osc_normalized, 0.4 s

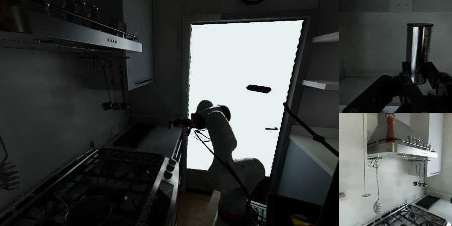R 627 -523 190, 95 31 -1, -31 95 0, 31. Camera -59 660 694, 49 -82 -30, -86 -51 0

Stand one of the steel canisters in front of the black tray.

[0.039, -0.156, -0.325, 0.000, 0.000, 0.000, 1.00]
